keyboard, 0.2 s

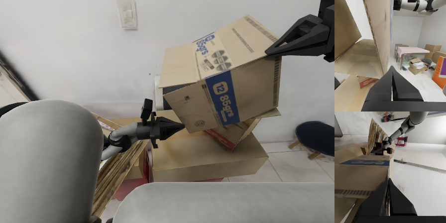R 209 103 274, -87 49 6, -50 -87 0, 2. L 45 330 267, 99 -11 5, 4 -3 -100, 0. Base. Camera 647, 0 70 71, 100 -1 0

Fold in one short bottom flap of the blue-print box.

R> x2 L> d9 r6 w21
